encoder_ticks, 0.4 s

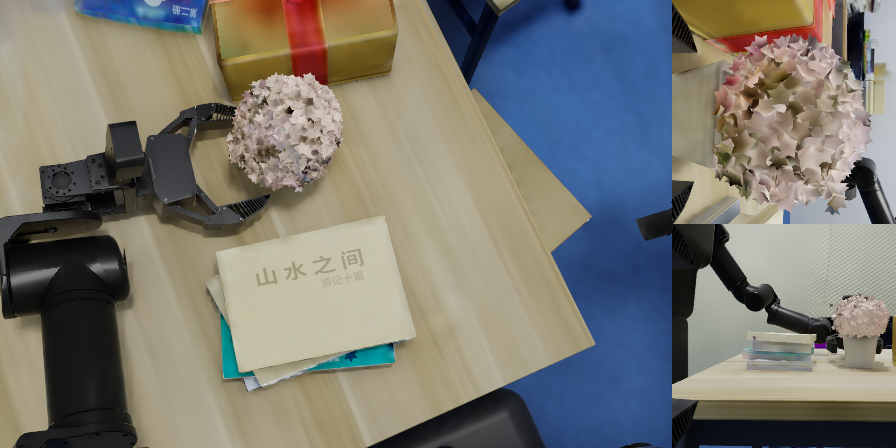R joints 16 -60 -1 -85 -59 67 94, 236 -321 79, 9 100 0, 0 0 -100, 94. L joints -39 15 -27 -41 12 -19 -86, 481 33 35, -13 -96 -25, -99 13 0, 94. Camera 216 58 901, 18 -7 -98, -38 -93 0
2229,1370,2037,1084,1382,2809,3122,94,1601,2213,1735,1583,2181,1827,1073,94

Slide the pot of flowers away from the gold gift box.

2229,1370,2037,1084,1381,2809,3122,94,1593,2208,1724,1595,2184,1822,1076,58
